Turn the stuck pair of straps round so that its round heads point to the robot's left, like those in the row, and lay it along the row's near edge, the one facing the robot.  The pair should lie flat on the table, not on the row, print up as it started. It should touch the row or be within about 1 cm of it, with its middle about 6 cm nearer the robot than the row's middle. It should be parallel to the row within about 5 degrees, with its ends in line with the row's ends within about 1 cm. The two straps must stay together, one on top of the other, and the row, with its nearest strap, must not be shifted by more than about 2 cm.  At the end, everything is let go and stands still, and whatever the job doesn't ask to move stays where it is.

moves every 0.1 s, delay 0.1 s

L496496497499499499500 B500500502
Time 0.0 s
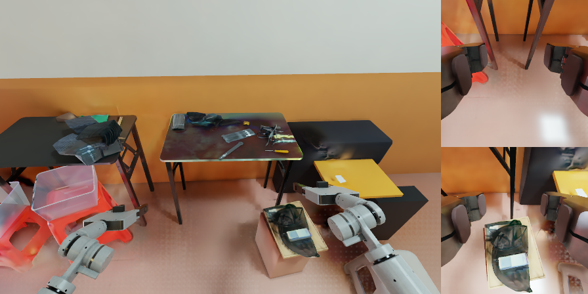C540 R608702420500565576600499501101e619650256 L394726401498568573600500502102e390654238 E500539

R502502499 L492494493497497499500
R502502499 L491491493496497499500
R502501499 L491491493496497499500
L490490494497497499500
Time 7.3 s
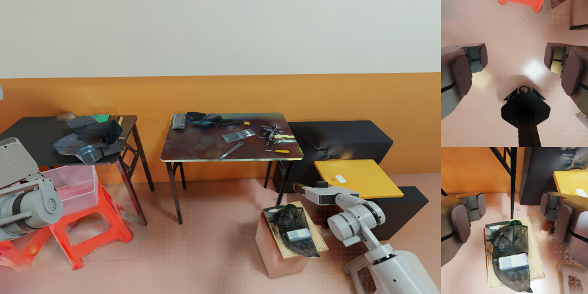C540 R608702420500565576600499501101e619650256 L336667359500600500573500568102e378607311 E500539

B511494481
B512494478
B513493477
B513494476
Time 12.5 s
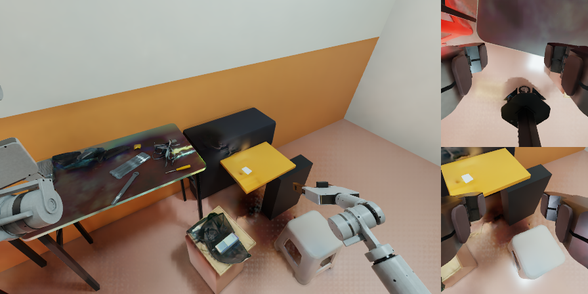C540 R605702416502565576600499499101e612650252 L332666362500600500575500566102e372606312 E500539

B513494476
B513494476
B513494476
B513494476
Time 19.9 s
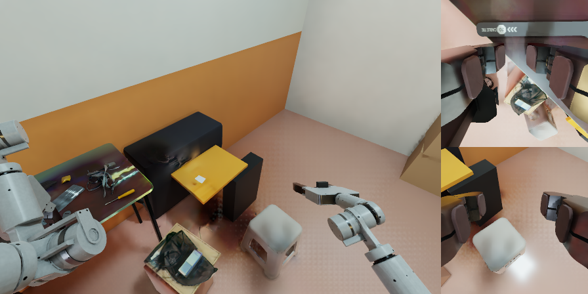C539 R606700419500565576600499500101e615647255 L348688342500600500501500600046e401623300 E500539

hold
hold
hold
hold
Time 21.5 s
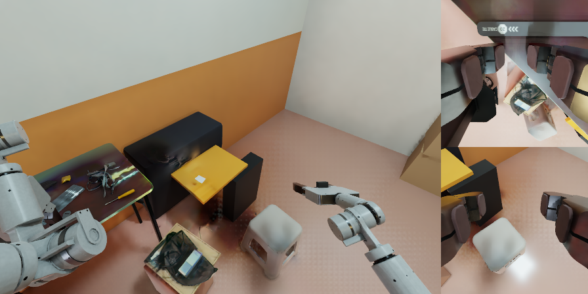C539 R606700419500565576600499500101e615647255 L348688342500600500500500600046e401623300 E500539

hold
hold
hold
hold
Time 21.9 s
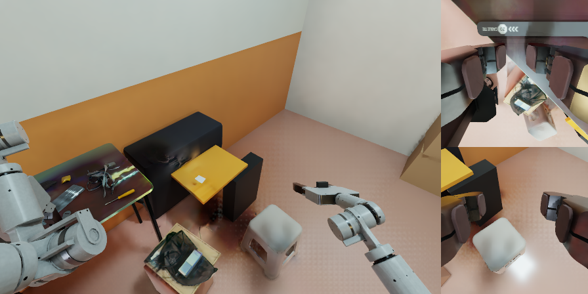C539 R606700419500565576600499500101e615647255 L348688342500600500500500600045e401623300 E500539

hold
hold
hold
hold
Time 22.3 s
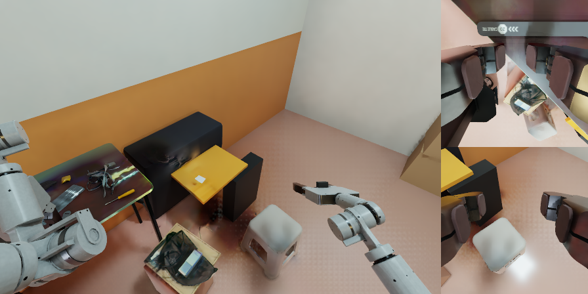C539 R606700419500565576600499500101e615647255 L348688342500600500500500600048e401623300 E500539

hold
hold
hold
hold
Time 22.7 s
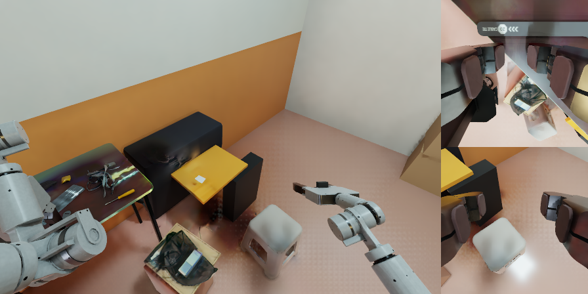C539 R606700419500565576600499500101e615647255 L348688342500600500500500600044e401623300 E500539

hold
L500500500500500500505
hold
hold
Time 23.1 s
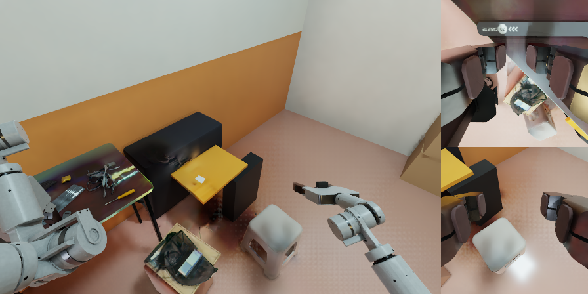C539 R606700419500565576600499500101e615647255 L348688342500600500500500600044e401623300 E500539

L500500500500500500505
hold
hold
hold
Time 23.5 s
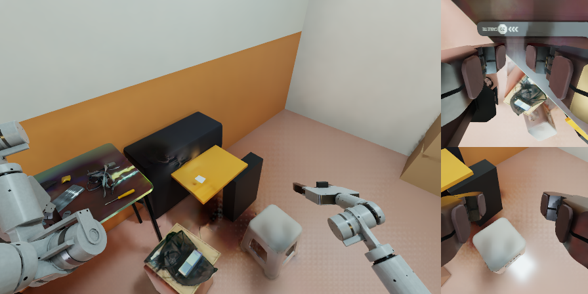C539 R606700419500565576600499500101e615647255 L348688342500600500500500600046e401623300 E500539

hold
hold
hold
hold
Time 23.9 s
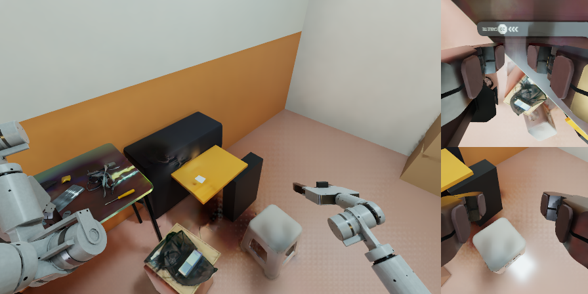C539 R606700419500565576600499500101e615647255 L348688342500600500500500600045e401623300 E500539

hold
hold
hold
hold
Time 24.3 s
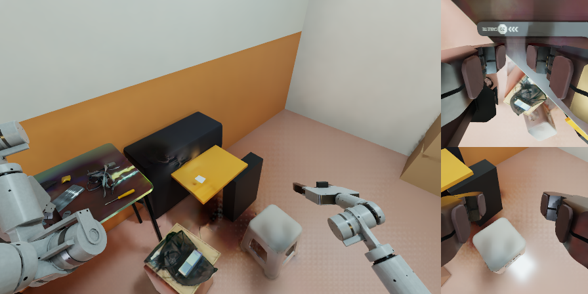C539 R606700419500565576600499500101e615647255 L348688342500600500500500600044e402623300 E500539

L500500500500500500505
L498503501
L497506502
L494504501500501500505
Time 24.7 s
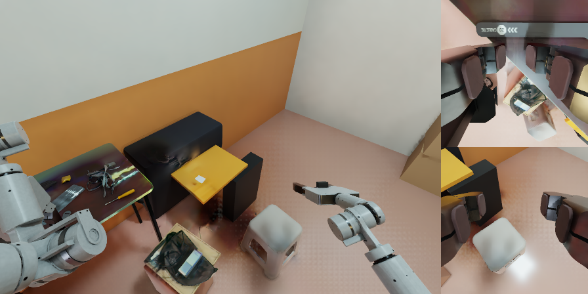C539 R606700419500565576600499500101e615647255 L348690343500600500500500600048e401623299 E500539

L492501501
L491500499500503500500
L492500497500506500505
L489500497500509500500
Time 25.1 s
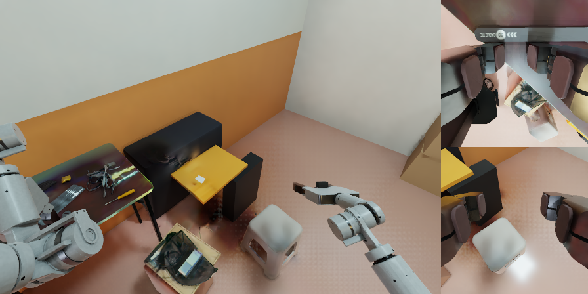C539 R606700419500565576600499500101e615647255 L344690343500600500505500600045e398624299 E500539

L486500498500512500500
L488500498500509500505
L488500499500508500500
L487500500500510500500
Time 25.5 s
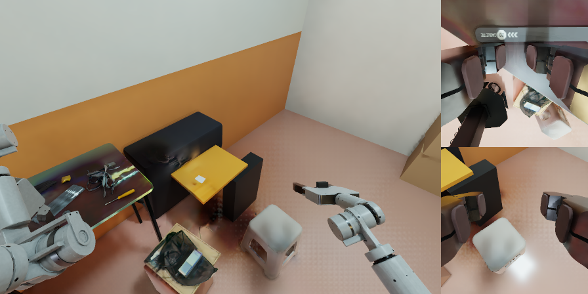C539 R606700419500565576600499500101e615647255 L340690342501600501518499598044e393624298 E500539

L489499500500508500505
L488499501500508500500
L486500502500510500500
L490500501500506501505
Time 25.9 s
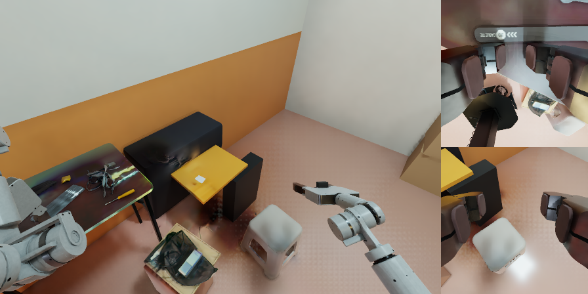C539 R606700419500565576600499500101e615647255 L335690342501600500531499595046e388624298 E500539

L494498501500504501500
L494498502500505500500
L496494501500502500505
L499489499
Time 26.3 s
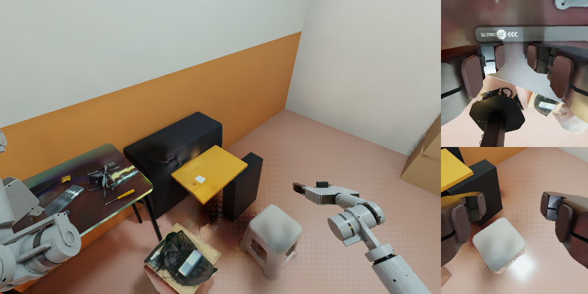C539 R606700419500565576600499500101e615647255 L333690342501600500538500593045e384624298 E500539

L502491504500508500471
L504495508500516500474
L503496511500517500500
L501496513500516500500
